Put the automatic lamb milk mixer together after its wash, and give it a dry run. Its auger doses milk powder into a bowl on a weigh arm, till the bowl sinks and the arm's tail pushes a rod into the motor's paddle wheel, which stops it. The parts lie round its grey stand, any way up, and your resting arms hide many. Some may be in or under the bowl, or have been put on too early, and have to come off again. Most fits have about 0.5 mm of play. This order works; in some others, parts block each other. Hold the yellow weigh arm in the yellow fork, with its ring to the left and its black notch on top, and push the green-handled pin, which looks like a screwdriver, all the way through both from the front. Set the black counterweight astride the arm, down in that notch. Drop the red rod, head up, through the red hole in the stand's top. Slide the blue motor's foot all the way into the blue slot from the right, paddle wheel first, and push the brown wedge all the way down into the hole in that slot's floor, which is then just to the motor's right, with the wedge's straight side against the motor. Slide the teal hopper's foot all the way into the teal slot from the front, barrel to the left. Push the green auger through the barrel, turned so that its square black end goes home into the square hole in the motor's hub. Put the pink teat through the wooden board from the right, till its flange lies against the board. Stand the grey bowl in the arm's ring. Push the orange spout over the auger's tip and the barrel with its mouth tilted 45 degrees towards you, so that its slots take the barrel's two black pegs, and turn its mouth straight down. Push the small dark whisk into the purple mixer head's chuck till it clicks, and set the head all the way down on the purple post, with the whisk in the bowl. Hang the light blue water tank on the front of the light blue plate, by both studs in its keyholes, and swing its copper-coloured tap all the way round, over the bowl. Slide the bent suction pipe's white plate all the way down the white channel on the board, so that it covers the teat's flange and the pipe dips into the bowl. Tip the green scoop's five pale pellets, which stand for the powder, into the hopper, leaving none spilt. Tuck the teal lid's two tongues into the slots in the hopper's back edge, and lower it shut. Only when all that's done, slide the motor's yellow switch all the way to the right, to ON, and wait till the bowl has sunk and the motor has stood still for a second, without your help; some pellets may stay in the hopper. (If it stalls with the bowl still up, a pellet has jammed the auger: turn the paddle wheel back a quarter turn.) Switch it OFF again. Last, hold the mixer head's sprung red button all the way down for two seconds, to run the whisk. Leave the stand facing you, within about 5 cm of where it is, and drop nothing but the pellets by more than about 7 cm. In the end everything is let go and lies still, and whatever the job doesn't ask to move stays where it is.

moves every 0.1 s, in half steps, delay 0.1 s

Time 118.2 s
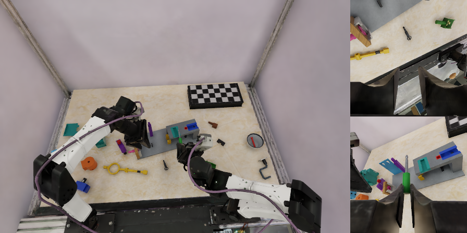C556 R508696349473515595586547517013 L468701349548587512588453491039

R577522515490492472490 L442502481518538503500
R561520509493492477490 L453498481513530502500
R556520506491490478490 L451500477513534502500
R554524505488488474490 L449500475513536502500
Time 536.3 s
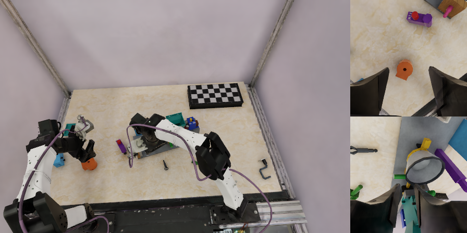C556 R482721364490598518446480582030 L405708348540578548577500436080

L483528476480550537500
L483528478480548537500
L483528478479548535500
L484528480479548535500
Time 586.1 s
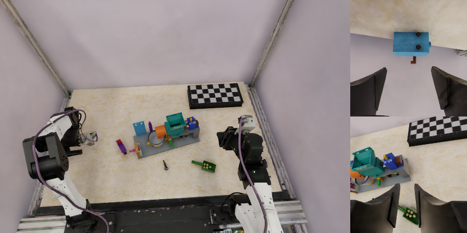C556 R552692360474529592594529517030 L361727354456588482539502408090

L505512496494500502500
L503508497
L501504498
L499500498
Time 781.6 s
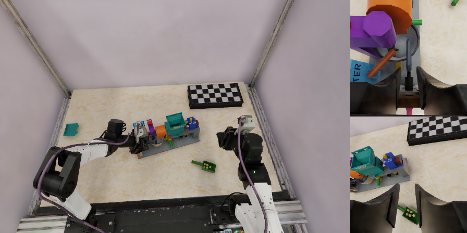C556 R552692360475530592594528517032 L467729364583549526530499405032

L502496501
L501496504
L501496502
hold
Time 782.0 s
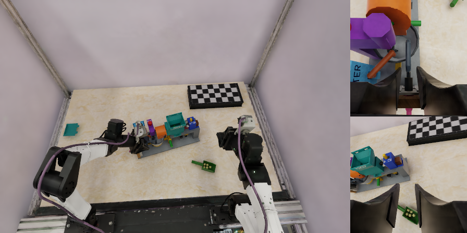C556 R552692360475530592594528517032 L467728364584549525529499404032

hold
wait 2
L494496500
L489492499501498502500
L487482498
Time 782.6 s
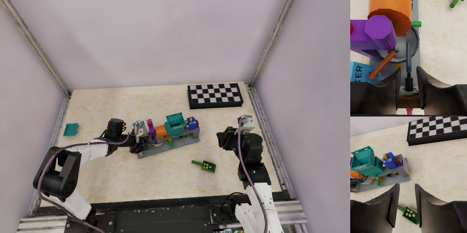C556 R552692360475530592594528517032 L467728364584549525529499404032

L486474496
L478456496
L472440498506500500500
L477448499506500498500
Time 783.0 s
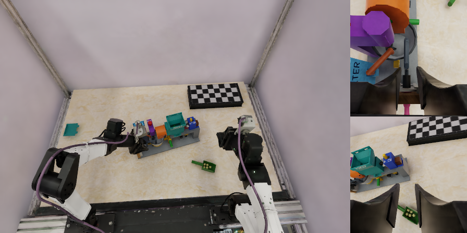C556 R552692360475530592594528517032 L466727363583550524530496405032

L484464496
L492486494
L494494493
L495492497
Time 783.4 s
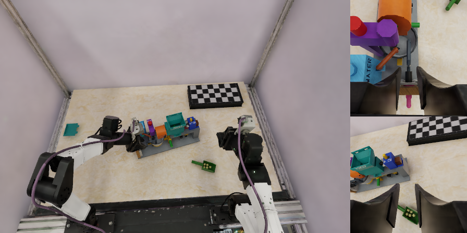C556 R552692360475530592594528517032 L464722363583549525530497405032

L496492499
L496490501
L496490501
L498492501
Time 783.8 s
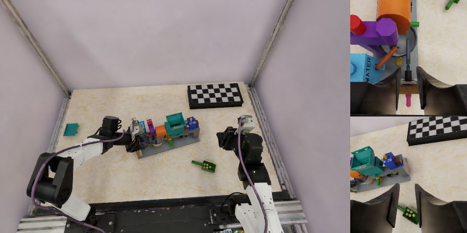C556 R552692360475530592594528517032 L464722363583549525530498405032

hold
hold
hold
L499504498
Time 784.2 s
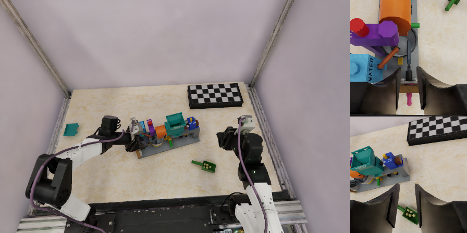C556 R552692360475530592595528517032 L464721363584549525530499404032

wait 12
R490514493498494486500
R478530483493490471500
R471546471491484457500
R470560463487484448500
R481568458485488442500
R487572456484492440500
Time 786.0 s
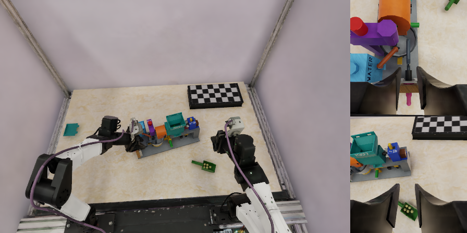C556 R545696356470535589595514527032 L464721363584549525530499404032

R490572453484494438500
R495572454484496438500
R499572452485496436500
R501574454485498434500
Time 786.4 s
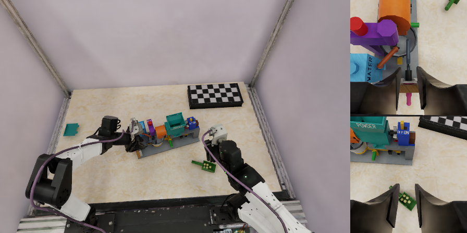C556 R538703349470545584593492537032 L464721363584549525530499404032

R504572455487498433500
R506566457489498432500
R507560460492498436500
R506552465492498438500
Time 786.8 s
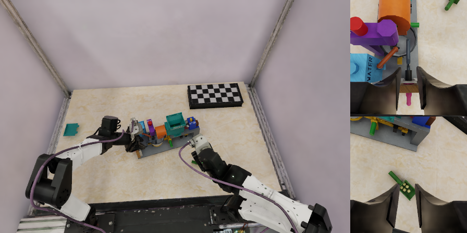C556 R533713342478559578583469547032 L464721363584549525530499404032

R506542471495498441500
R503534476496496443500
R499522482499494446500
R496516487499494448500
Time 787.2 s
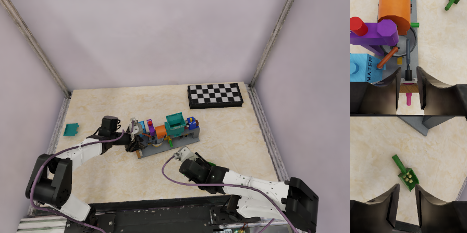C556 R531724336492569572565449556032 L464721363584549525530499404032

R496516495499492448500
R500518500499490446500
R507506504501494460500
R510502507501492462500
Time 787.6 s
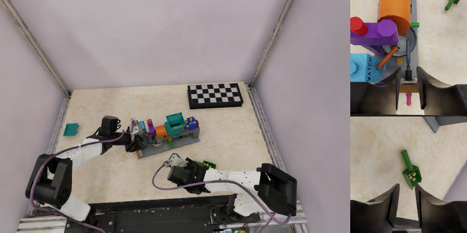C556 R529730334504573569549439562032 L464721363584549525530499404032

R510496512502490464500
R508500514501490460500
R511500516501490460500
R511494518502490464500
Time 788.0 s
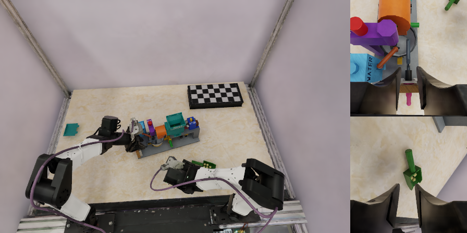C556 R529733334511573567538435565032 L464721363584549525530499404032

R512490519503490468500
R513490521504490470500
R511490522504492470500
R508488519503494476500
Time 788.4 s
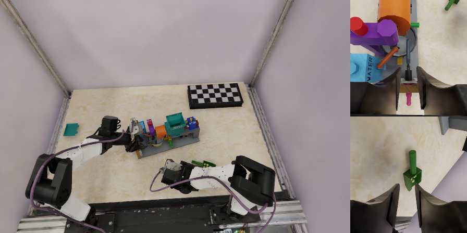C556 R529735335516573566527432568032 L464721363584549525530499404032

R505482517505498482500
R506478515507498488500
R506478515507500490500
R508478514505500490500
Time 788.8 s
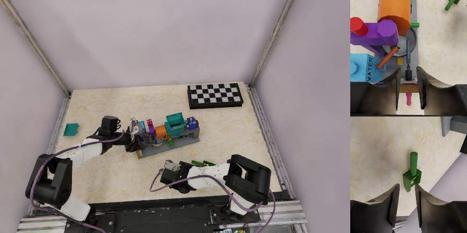C556 R529736336518573566522432569032 L464721363584549525530499404032

R508480512505500490500
R507482510505500490500
R508486506504500491500
R511494501502500491500
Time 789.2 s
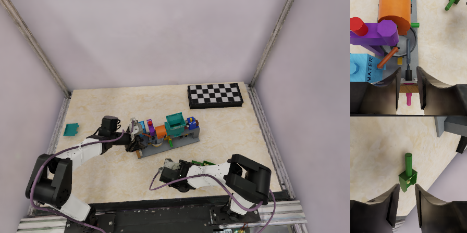C556 R529734338519571568521429568032 L464721363584549525530499404032

R508498498498500494500
R506502498
hold
hold
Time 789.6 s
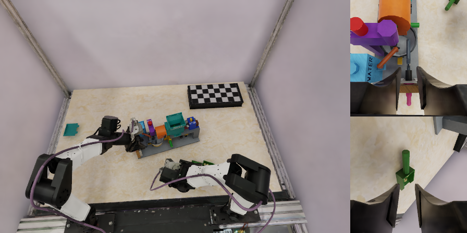C556 R530733338522570568519429567032 L464721363584549525530499404032

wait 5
R498502499
hold
R498502499
hold
hold
hold
hold
R497514511
R499522523499500504500
R500524523
R504528522
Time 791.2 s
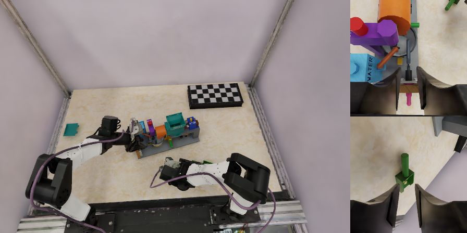C556 R530734340521570568521429567032 L464721363584549525530499404032

R506530515
R509530510
R511526509
R510524507
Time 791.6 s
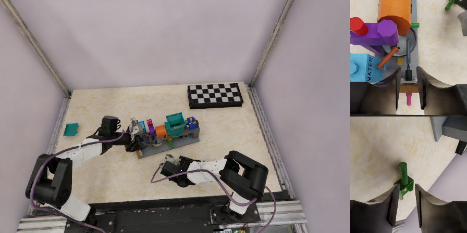C556 R530737343520570568522429567032 L464721363584549525530499404032

R512524507
R513522502
R513522502
R511522503
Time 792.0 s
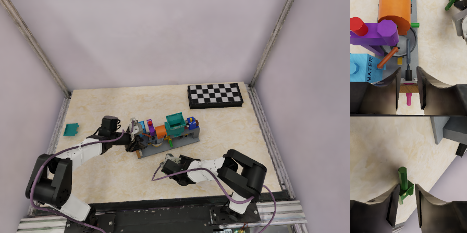C556 R530739345520570568522429567032 L464721363584549525530499404032

R513520500
R512516497
R511514495
R512512492
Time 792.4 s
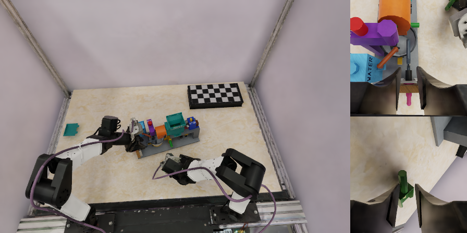C556 R530740346519570568522429567032 L464721363584549525530499404032

R512512492
R514512492
R512510492
R507506496
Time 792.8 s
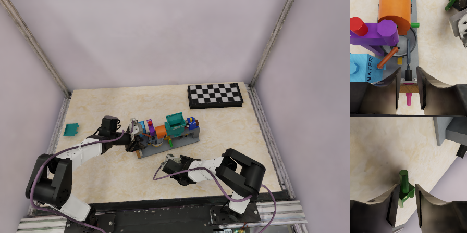C556 R531740346520571568521429567032 L464721363584549525530499404032

R502502499
R500500500
hold
hold
R500500500500498500468
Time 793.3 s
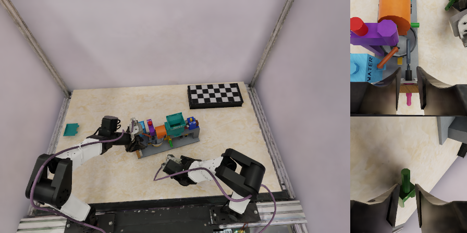C556 R531741346520571568520429568032 L464721363584549525530499404032

R500500500500498500468
R500500500500500500480
R500498500501500502488
R500498500501500502488
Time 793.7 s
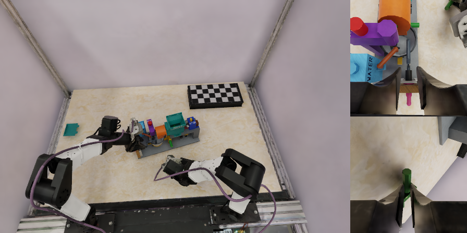C556 R531741346520571568519429568013 L464721363584549525530499404032

R500500500501500502488
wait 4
R498476501 L489486499501492496500
R499452498 L480472495500482492500
R496428499501494502490 L467456493499472488500
R490408503502488501490 L463432494499466484500
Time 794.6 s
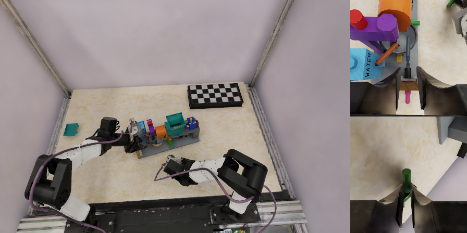C556 R532739345519571567520430569013 L462722361583548527533496406032

R471398508502482501490 L458418500501460483500
R462396513502478499490 L454422499499454482500
R455402515501476496490 L449432496496450480500
R450406513498474494490 L444436495494448479500
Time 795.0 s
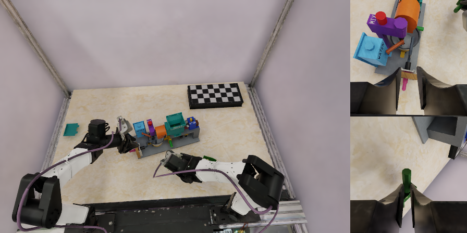C556 R529727347512571570520430568013 L455711360581541542548493413032

R443410512498474494490 L443438498493448477500
R437410514499474496490 L442438500493446477500
R436410517501474498490 L443444498493446477500
R434412517501474498490 L443448498493446477500
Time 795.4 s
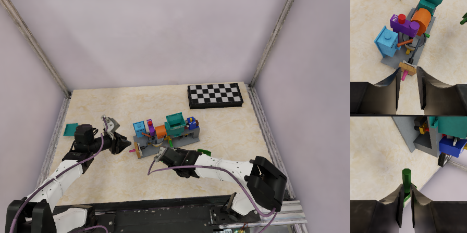C556 R521715350505571570514430570013 L447703358573535559566486426032

R432416518501476498490 L441454497493446475500
R428422519499476496490 L439458497491446476500
R425428522499476496490 L438464495491444476500
R426434524498476494490 L438468495489444476500
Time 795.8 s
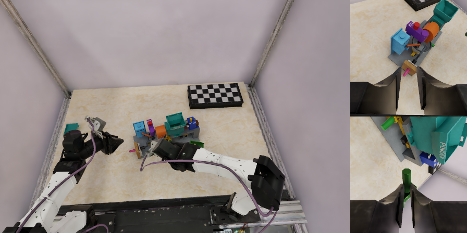C556 R512704354496570571509430571014 L439695356561528574579477444032

R424436526501476496490 L437478491488444474500
R423436529501476496490 L435484490486444475500
R422438531501474498490 L433490491486444473500
R421440536499472498490 L432492489486444473500
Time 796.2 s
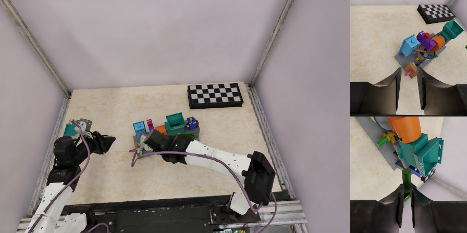C556 R501696358489571570502430571014 L431690355545524586587467464032

R421448542500470500490 L432494489486444475500
R421456544502470499490 L434500488486444475500
R444470535502478499490 L450504492488456481500
R450482536502478501490 L463508496492470486500
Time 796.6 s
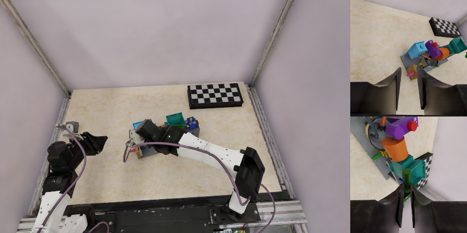C556 R490690364481571568494430572014 L423687353527523593589456485032

R452486537503478503490 L475510501493480492500
R450482544504478507490 L482508501494486495500
R450482544507482508490 L488506501498490499500
R455482538507484510490 L488502501498490499500
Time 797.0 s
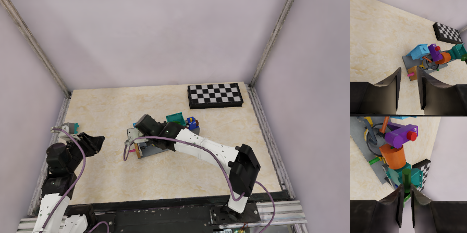C556 R487692368477573564487432572014 L421688352521525595588452493032

R459482531507488510490 L492500500500492500500
R464480527507490510490 L494502500
R468484526507494508490
R468486526507494508490
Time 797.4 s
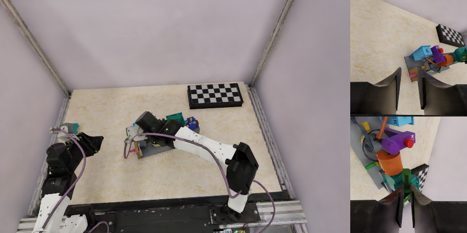C556 R485693371473573563484432572013 L419688352517526595588452497032

R471488527506496507490
R471486527507496508490 L504498499
R471484523507498508490
R472484519507498508490
